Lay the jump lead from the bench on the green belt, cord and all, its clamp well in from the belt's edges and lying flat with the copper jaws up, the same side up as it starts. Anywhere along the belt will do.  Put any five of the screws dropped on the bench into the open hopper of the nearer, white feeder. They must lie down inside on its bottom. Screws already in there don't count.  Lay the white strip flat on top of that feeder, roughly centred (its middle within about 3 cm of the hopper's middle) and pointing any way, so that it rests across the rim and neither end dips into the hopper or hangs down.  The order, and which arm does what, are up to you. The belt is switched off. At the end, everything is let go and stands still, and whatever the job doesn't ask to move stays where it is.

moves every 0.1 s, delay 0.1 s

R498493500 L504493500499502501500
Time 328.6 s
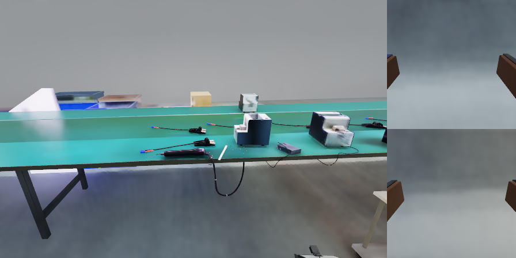C520 R622704396500569573600502498074e624666258 L382711382498565576600503500074e378669240 E500521

R497486499499499500500 L509486499499503501500
R493470499497498500500 L518471499497506502500
R490456499496497499500 L526459498495509503500
R490451500497498499500 L529454499496510504500
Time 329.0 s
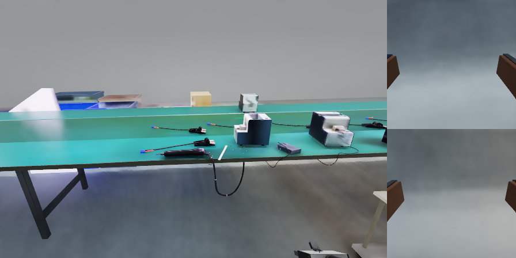C520 R619695395499572570600501500074e624665261 L388702381502569572600505493074e375668244 E500521

R489451499497498499500 L530454498496511504500
R488452499497497499500 L529454498496510503500
R488451499497497500500 L530453499497510503500
R488452498497497500500 L531455498497510503500
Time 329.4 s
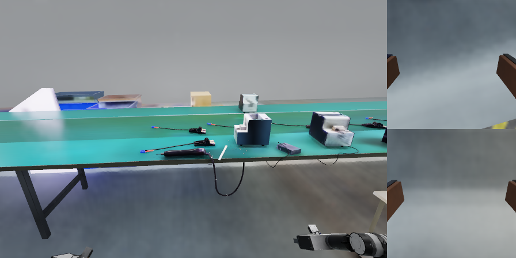C520 R614675393497576565600500504074e624661273 L401683379509575566597509477074e372665257 E500521

R488452498497497499500 L532456496496510503500
R487452497496498499500 L532456496496511503500
R487450496496498499500 L532453496496510504500
R486450496497497499500 L533454495496510504500
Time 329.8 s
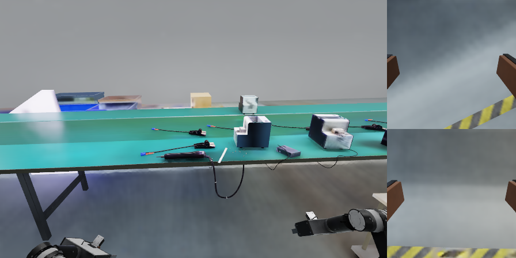C520 R609658391496580559600500508074e622655285 L415668378515580558591512460074e377661274 E500521

R486450495497497499500 L534454494496510503500
R486450495496497500500 L533455494496510503500
R486452496496497500500 L537457494496510501500
R486452496497497499500 L536458493496510502500e516473544
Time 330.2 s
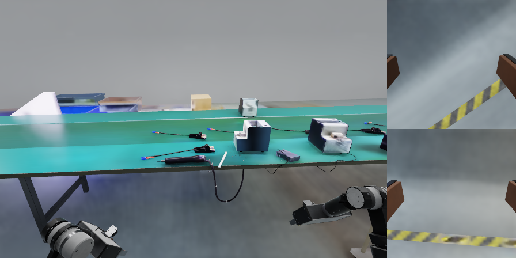C520 R602646389494584553599500511074e617650299 L428658377519585548582514445074e396659289 E500521

R485451495497497499500 L535457494496510503500e511469545
R485452494497497499500 L533458493496510504500
R485452494497497499500 L536457493496510503500
R484453493497498500500 L536459492496510503500
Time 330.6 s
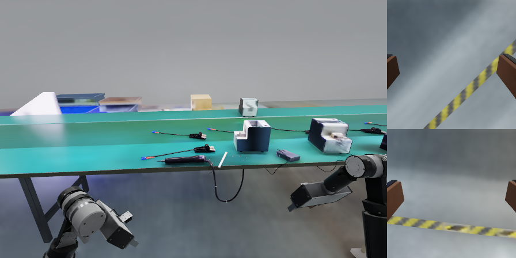C520 R595626386493588548599499516074e613635315 L443641372521590538572513431074e406646306 E500521

R484454492497498500500 L536459491496510503500e517460534
R484454492496497499500 L537460491496510503500e513457533
R484453492496497499500 L535460491496510504500
R484453492497497499500 L536460490496509504500
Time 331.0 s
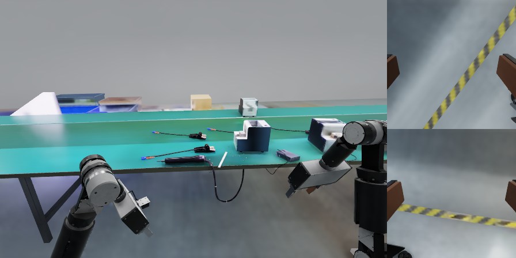C520 R588606382492591541598499519074e606618326 L459624368521594528559511420074e415629319 E500521

R483456491498497500500e409459499 L537461489495509503500e516452518
R487474494498498501500 L521477494497506501500e494467514
R484477490499498501500e449474489 L518476495498506502500
R493479495497499500500e464473492 L515483495498504502500
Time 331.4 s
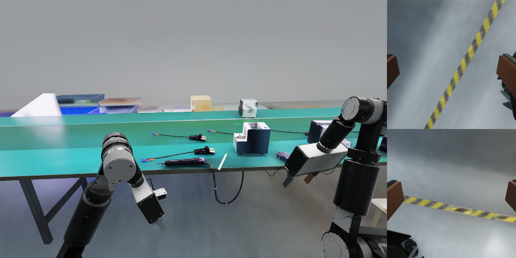C520 R584591382492592538597499523074e588603332 L473611366520596520549508413074e422612328 E500521

R487475492499498501500 L521476493498505502500e498462508
R492476495497499499500 L516482494498505502500e488465510
R490475493499499500500 L519476495498505503500
R492476495496498500500 L515482494497504502500
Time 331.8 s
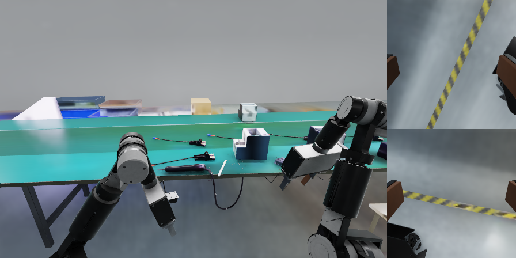C520 R577598376491593536597500526074e576609326 L479620358518597515544506410074e420616325 E500521

R491475494499498500500 L521476492498506501500e498460508
R493478495498499499500 L516482494498505502500e489462511
R498488499495500499500 L502492500
R492480494499499500500 L516483495498504502500
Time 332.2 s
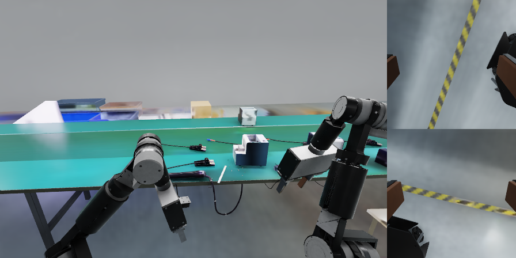C520 R575597372491594532596500526074e573606324 L486620356517598511536504407074e420607328 E500521

R492479495498499500500 L517483494498504501500e497464507
R490475493499498500500e486473495 L521476492497506501500e499453509
R493477495497498499500 L513482496498504502500
R495482497496499499500 L510487497499502501500
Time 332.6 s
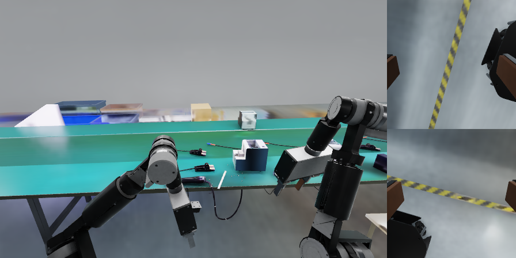C519 R572598373490595529596501529074e572607325 L495622355515599506530501405074e422604331 E500521

R495483496 L511488495498503502500
R496490498 L507491497e498479504
R499497500e505497502 L502496500e493488505
Re505499502 L499498502
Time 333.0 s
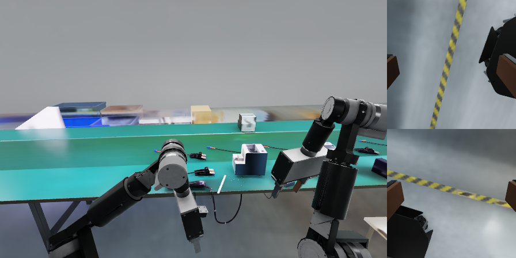C520 R575600372491596527595501530074e576607325 L503626354514599504527500404074e428603332 E500521

hold
hold
hold
hold
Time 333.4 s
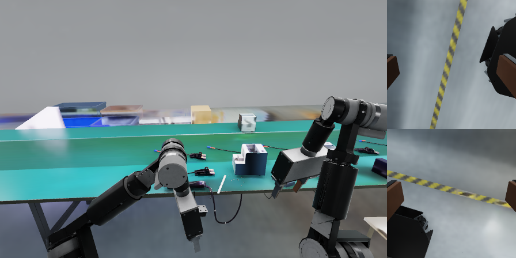C520 R575600372491596527595501530074e577608326 L503626354513599504528500404074e428602332 E500521

hold
B505501499
B510502498
B515502497
B518503497
B520503497
B520504497
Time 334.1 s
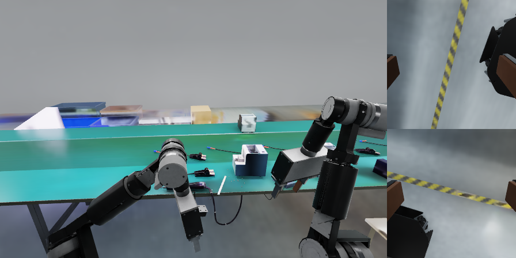C520 R569604371491596527595501530074e570612325 L497630354513599504528500404074e421606332 E500521

B520504497
B520504496
B520504496
B520504496
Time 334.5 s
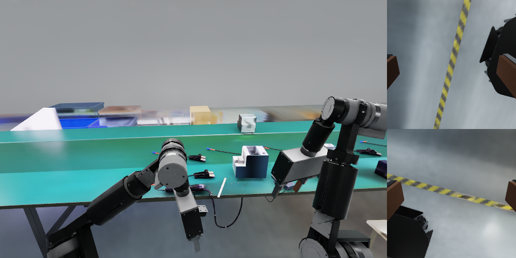C520 R572597369491596527595501531074e574605323 L500622351513599504528500404074e425599328 E500521

B520504496
B520504497
B521504497
B521504497
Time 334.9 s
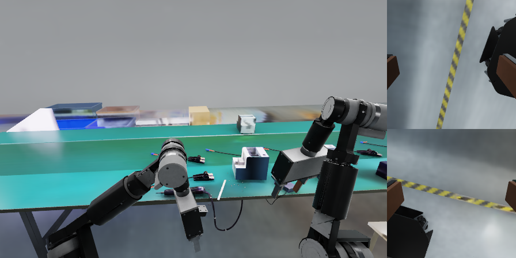C520 R569598374491596527595501531074e571605327 L497623355513599504528500404074e422600332 E500521

B521504496
B520504496
B520504496
B520504496
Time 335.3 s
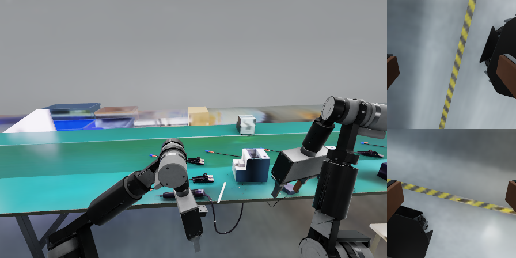C519 R569599374491596527595501530074e570607328 L497625356513599504527500404074e421602334 E500521

B520504497
B520504497
B520504496
B520504496
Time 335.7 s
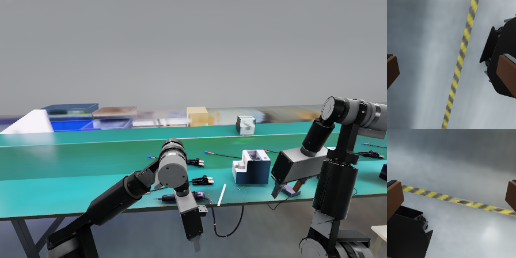C519 R571596372491596527596501529074e572603325 L498621355513599504527500404074e423598333 E500521

B520504496
B520505496
B520505497
B520505497
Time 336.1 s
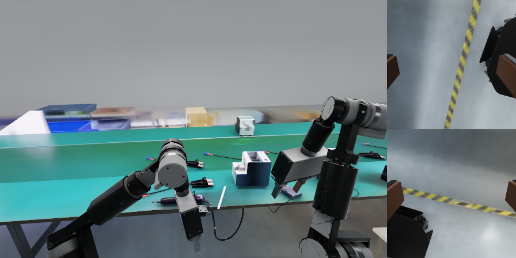C520 R570598369491596527596501530074e571606323 L498624352513599504527500404074e423600330 E500521

B520504497
B520504496
B520504496
B520504496
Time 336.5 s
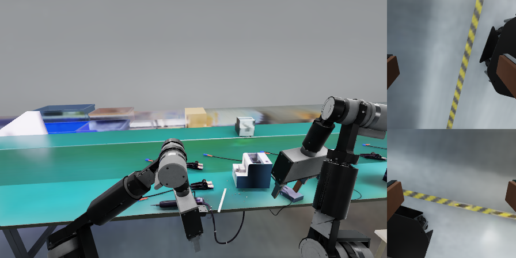C520 R571601368491596527595501530074e573609322 L499627350513599504528500404074e424604328 E500521

B520504496
B520504496
B520504497
B520504497
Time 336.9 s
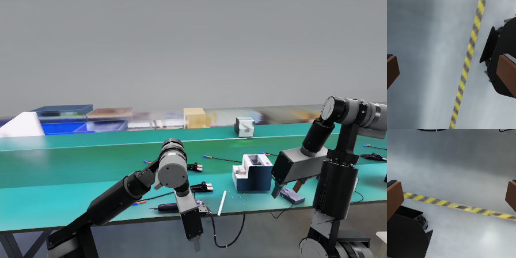C520 R572600373491596527596501530074e573607326 L499625355513599504527500404074e424602333 E500521

B520504496
B521504496
B521504496
B521504496
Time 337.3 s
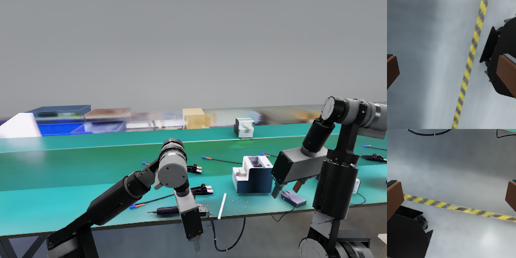C519 R568602372491596527595501530074e569609326 L496627355513599504527500404074e421604333 E500521

B520504497
B520504497
B520504497
B520504496
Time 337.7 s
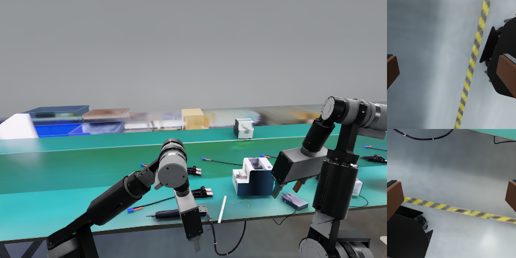C520 R567594371491596527595501530074e569602325 L495619354513599504527500404074e420596332 E500521

B520504496
B520504496
B520504496
B520504497
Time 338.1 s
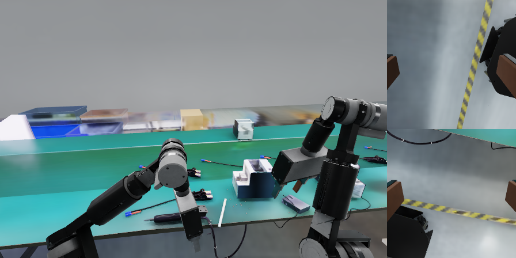C519 R571598371491596527595501530074e572606325 L499624354513599504527500404074e423600332 E500521

B520504497
B520505496
B520505496
B520505496
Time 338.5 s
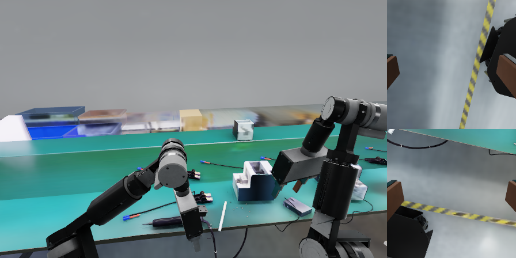C520 R570600370491596527596501529074e571608324 L497626353513599504527500404074e422602331 E500521

B520504497
B520504497
B520504496
B520504496
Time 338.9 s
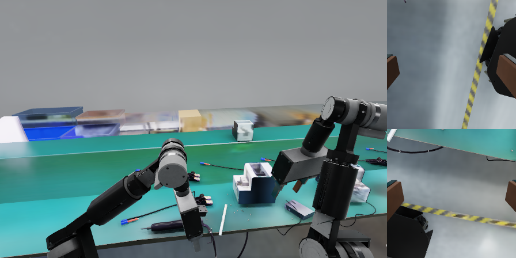C520 R569601370491596527595501530074e571608324 L497626352513599504527500404074e422603331 E500521

B520504496
B520504496
B520504496
B520504497
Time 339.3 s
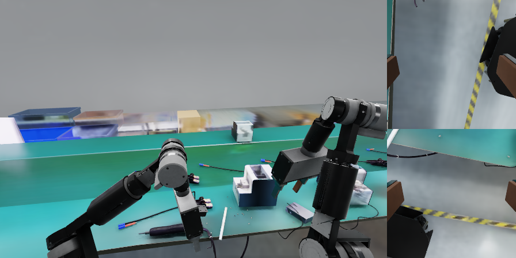C520 R568601368491596527595501530074e570609322 L496627351513599504527500404074e421603328 E500521

B520504497
B520504497
B520504496
B520504496
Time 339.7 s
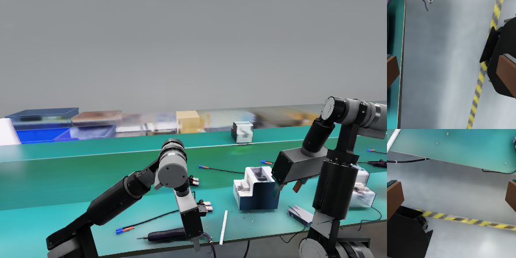C520 R570598371491596527596501529074e571606325 L498624354513599504527500404074e423600333 E500521

B520504496
B520504496
B520504497
B520505497
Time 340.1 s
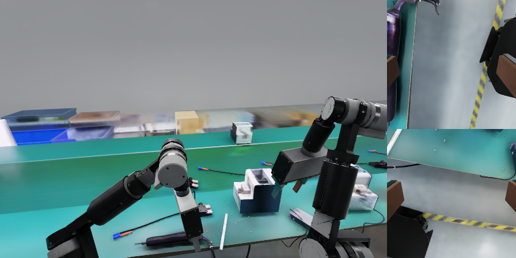C520 R570599372491596527595501531074e571607326 L498625354513599504528500404074e422601331 E500521

B520505497
B520505496
B520504496
B520504496
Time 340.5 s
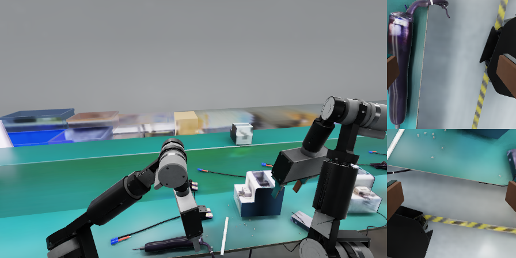C520 R571598372491596527595501530074e572606326 L499624355513599504528500404074e423600332 E500521

B520504496
B520504497
B520504497
B520504497
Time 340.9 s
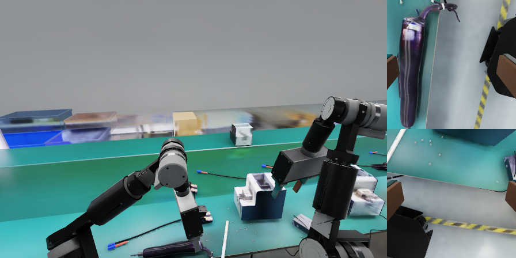C519 R571596371491596527595501530074e573604325 L499621353513599504527500404074e424598331 E500521

B520504496
B520504496
B520504496
B520504496
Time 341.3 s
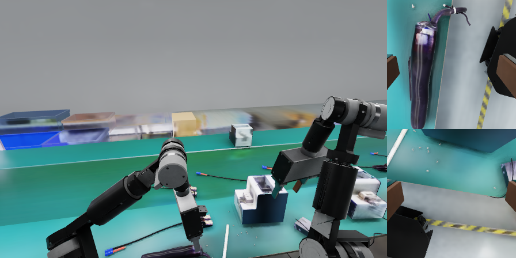C520 R571597373491596527595501530074e572605326 L498623355513599504527500404074e423599333 E500521

B520504496
B520504496
B520504497
B520505497
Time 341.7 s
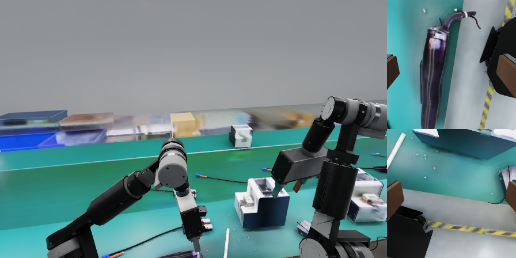C520 R565597373490596527595501531074e567605326 L493623354513599504529500404074e418599331 E500521

B520505497
B520505496
B520504496
B520504496
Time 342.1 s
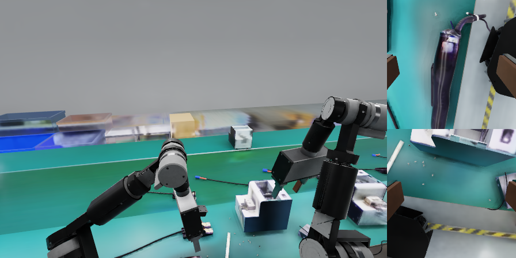C520 R569600374491596527595501530074e570608327 L497625356513599504527500404074e421602334 E500521

B520504496
B520504497
B520504497
B520504497
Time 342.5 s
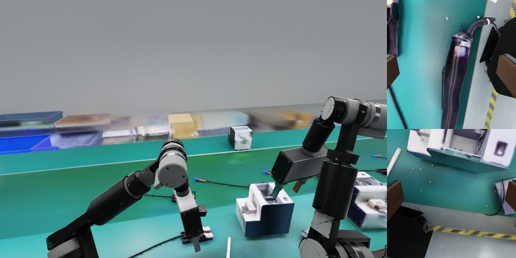C519 R571597373491596527595501530074e573605327 L499623356513599504527500404074e424600333 E500521

B520504496
B520504496
B520504496
B520504496
